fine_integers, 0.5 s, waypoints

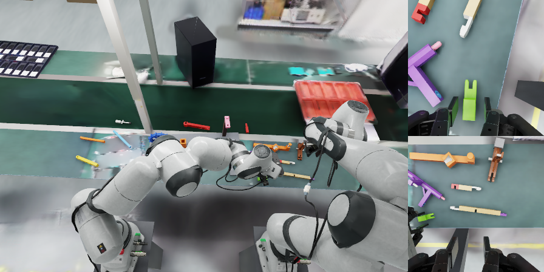R 370 -508 262, 0 0 -100, 0 -100 0, 39. L 336 -325 23, 5 -25 -97, -98 -22 1, 40. Camera -132 6 1185, 53 0 -85, 4 -100 2
37021,-50839,26154,31373,-39,29,3890,33631,-32498,2262,23095,-18540,2922,3959

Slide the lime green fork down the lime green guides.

37025,-50840,26148,31371,-39,37,3898,33875,-33223,1838,23101,-18583,3038,3572
